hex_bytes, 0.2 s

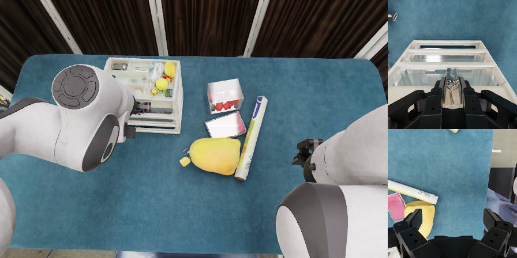R 218 542 80, 0 100 0, 0 0 -100, 85. L -170 650 302, 2 95 33, -100 0 5, 18. Camera 858, 0 94 35, 100 0 0

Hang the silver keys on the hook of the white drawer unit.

8008008008008008000008067FA8017FD807802819
